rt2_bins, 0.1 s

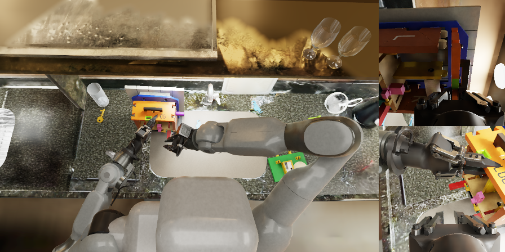R 335 83 179, 13 55 -83, 96 -28 -3, 23. L 432 123 234, 85 -52 0, 0 0 100, 12. Camera 50 -5 1217, 33 -1 -94, 1 -100 1

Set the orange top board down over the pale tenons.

0 128 128 128 128 128 128 187 129 129 128 128 128 128 255
